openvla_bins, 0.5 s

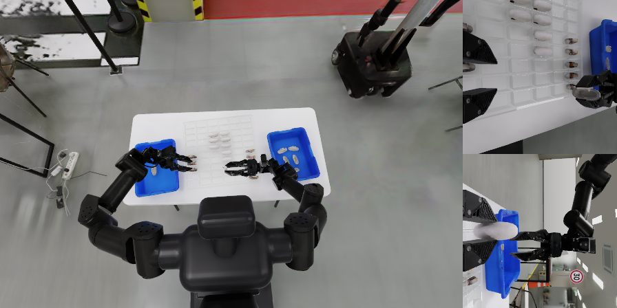R -24 80 1221, -100 6 -3, -6 -93 37, 22. L -224 60 1246, 71 23 67, 3 93 -36, 33. Camera 1328, 0 -37 -93

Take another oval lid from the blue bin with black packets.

128 128 128 128 128 129 0 121 134 171 126 58 157 81
